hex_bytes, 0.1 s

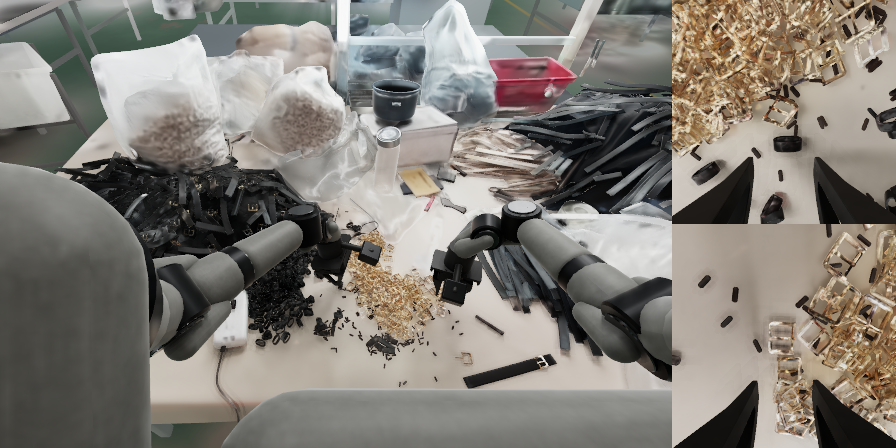R 256 652 416, -7 98 -17, -93 0 37, 33. L 11 648 462, 20 98 -6, -29 0 -96, 38. Base. Camera 690, 0 72 70, 100 -1 0

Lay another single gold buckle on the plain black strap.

81E80187D7FC81A8279F88018308747E880A7BD90C800800800
